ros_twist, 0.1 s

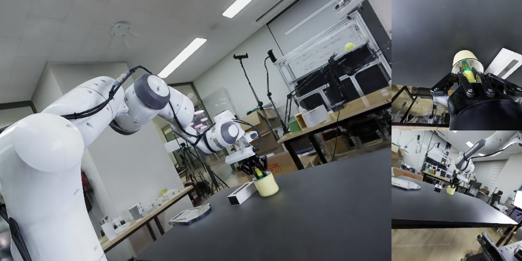R 797 122 81, 22 3 -98, -15 99 0, 30. Camera -72 -465 333, 72 69 7, 64 -63 -44

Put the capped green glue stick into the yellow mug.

twist: {linear: {x: -0.008, y: 0.002, z: -0.008}, angular: {x: 0.00, y: 0.07, z: 0.07}}
gripper: {position: 0.043}
